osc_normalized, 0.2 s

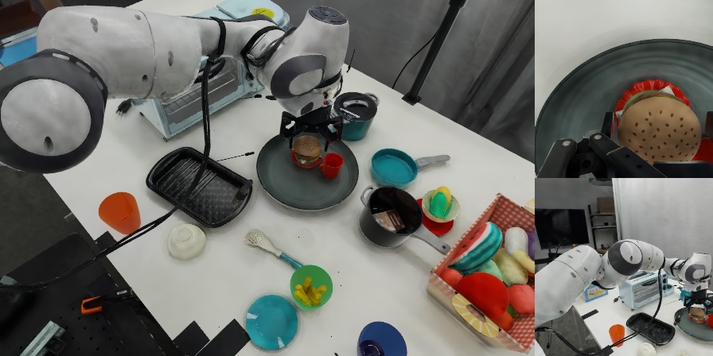R 773 38 42, -1 0 -100, 63 -77 -1, 84. Camera 305 -293 688, 41 42 -81, 71 -70 0

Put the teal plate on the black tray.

[0.001, 0.000, 0.016, 0.000, 0.000, 0.000, -0.91]
